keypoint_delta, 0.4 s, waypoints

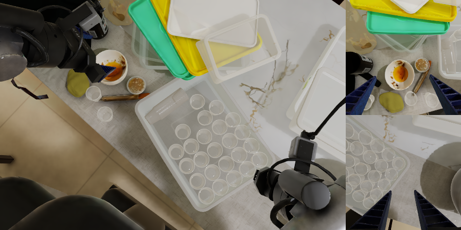R 231 670 1, 8 97 25, 94 0 -33, 46. L -177 651 311, 46 82 34, 59 1 -81, 103. Camera 821, 0 97 23, 100 0 0

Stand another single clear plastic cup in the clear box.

R500500500495500502504500499 L483586427457510417565509461
